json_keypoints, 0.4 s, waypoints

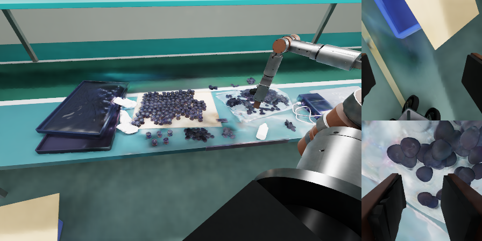R 469 -760 56, 0 0 -100, 39 -92 0, 27. L 563 459 -35, 24 2 -97, 64 -76 15, 72. Base. Head -35 43. Camera 138 -45 582, 59 -43 -68, -58 -81 0
{"right": {"points": [468.8, -759.9, 176.4, 460.1, -737.9, 56.4, 478.6, -781.4, 56.4]}, "left": {"points": [534.5, 457.3, 82.0, 592.5, 424.5, -27.9, 533.8, 493.8, -41.2]}, "base": [0.0, 0.0, 0.000], "head": [-0.619, 0.750]}

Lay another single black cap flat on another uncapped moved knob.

{"right": {"points": [461.0, -766.4, 174.7, 451.2, -744.5, 54.7, 470.1, -787.8, 54.6]}, "left": {"points": [534.6, 457.2, 81.8, 592.6, 424.4, -28.0, 533.9, 493.8, -41.3]}, "head": [-0.616, 0.750]}
